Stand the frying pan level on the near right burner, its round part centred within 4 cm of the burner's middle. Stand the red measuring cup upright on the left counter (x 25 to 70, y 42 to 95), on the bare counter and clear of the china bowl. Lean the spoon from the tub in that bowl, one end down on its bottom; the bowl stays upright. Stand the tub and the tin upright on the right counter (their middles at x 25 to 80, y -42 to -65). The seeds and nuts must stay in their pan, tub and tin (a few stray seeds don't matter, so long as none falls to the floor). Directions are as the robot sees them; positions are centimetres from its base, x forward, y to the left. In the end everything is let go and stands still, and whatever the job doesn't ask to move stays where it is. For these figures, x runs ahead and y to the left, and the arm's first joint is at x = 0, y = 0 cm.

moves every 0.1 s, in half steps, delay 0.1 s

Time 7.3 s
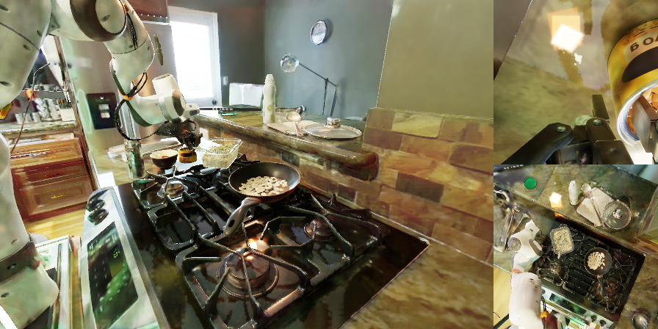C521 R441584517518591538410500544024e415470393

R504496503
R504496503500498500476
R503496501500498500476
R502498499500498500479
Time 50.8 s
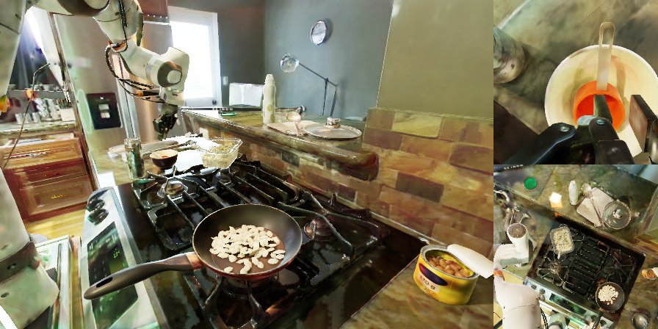C521 R412566497468594510530501595020e415460381

R475572509501508497500
R480562513501506497500
R486552517
R487548519
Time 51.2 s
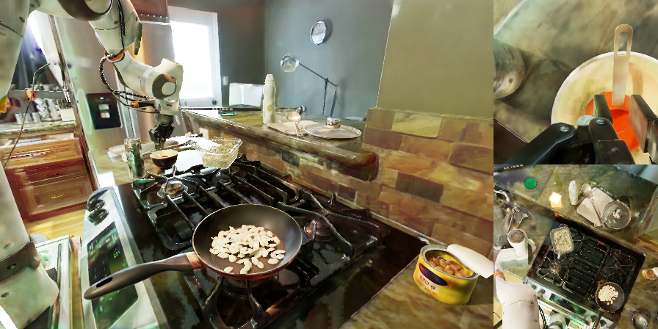C521 R409575496470595510533501594020e414461383

R487548519
R486548519
R486548519
R490536519
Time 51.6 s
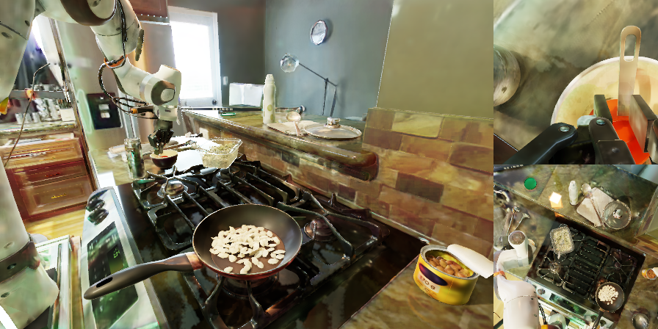C521 R407580497471595510533501594020e415463385

R492526518
R496516518
R497516515
R497516515501502502479
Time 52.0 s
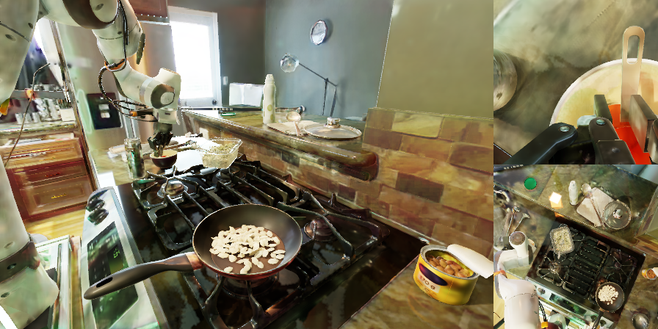C521 R407582497471595510533500594020e415463386

R495516516501502502479
R494516515501500502482
R494516510499500503491
R495514507
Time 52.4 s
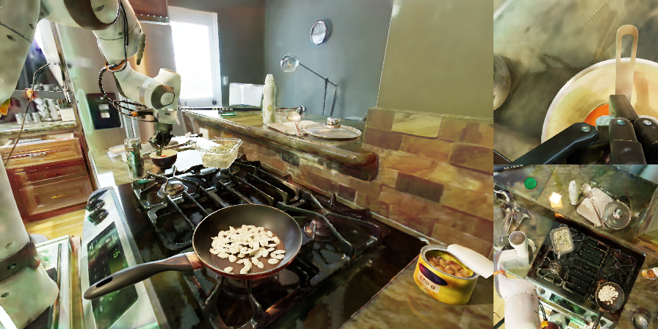C521 R407582498471595511534499594000e415464386

R496514505
R496514505
R496514505
R496514505
R496514505
R496514505
R498492505
R501470506
R504438507
